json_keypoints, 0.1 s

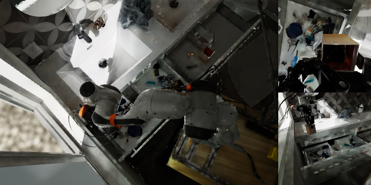R 576 208 77, -2 -1 -100, 100 -1 -2, 64. Camera 266 345 1240, 14 -26 -95, -88 -48 0
{"arm": {"points": [578.4, 208.5, 196.6, 534.2, 208.4, 77.4, 618.2, 207.2, 75.9]}}

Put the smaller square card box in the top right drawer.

{"arm": {"points": [514.7, 173.9, 184.6, 492.5, 170.4, 64.7, 536.7, 176.0, 64.6]}}
